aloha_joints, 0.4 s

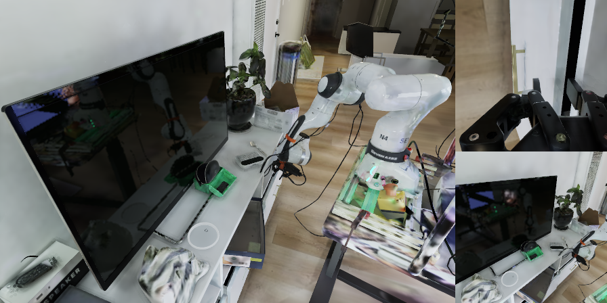R joints -47 93 18 -91 5 196 23, 478 -218 289, 32 6 -95, 92 21 33, 38. Camera 12 960 1301, 49 -67 -56, -81 -58 0
[-0.819, 1.625, 0.319, -1.597, 0.087, 3.422, 0.399, 0.43]

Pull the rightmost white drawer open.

[-0.779, 1.640, 0.306, -1.547, 0.115, 3.381, 0.417, 0.42]
